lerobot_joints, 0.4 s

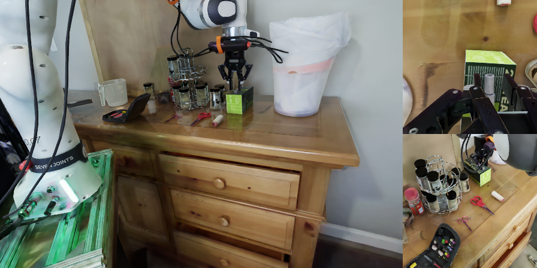R joints 25 23 -9 -104 2 126 -28, 609 182 106, -2 -2 -100, -69 72 0, 31. Camera 219 -593 335, 25 86 -44, 94 -33 -10
{"j1.pos": 24.8, "j2.pos": 23.4, "j3.pos": -8.7, "j4.pos": -104.2, "j5.pos": 2.4, "j6.pos": 126.0, "j7.pos": -27.9, "grip.pos": 36}

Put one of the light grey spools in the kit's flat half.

{"j1.pos": 24.7, "j2.pos": 23.4, "j3.pos": -8.5, "j4.pos": -106.6, "j5.pos": 2.7, "j6.pos": 130.0, "j7.pos": -28.1, "grip.pos": 35}
